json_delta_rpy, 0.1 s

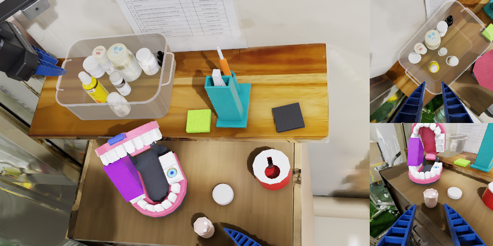R 274 -24 1, 66 69 -29, 72 -69 0, 50. L 540 276 151, 24 -24 -94, -69 -73 2, 29. Camera 151 -195 717, 42 31 -85, 14 -95 -28

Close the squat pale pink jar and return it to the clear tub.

{"left": {"position": {"x": -4.5, "y": -11.8, "z": 1.6}, "rotation": {"roll": 0.0, "pitch": 0.0, "yaw": 0.2}, "grip": 0.49}}
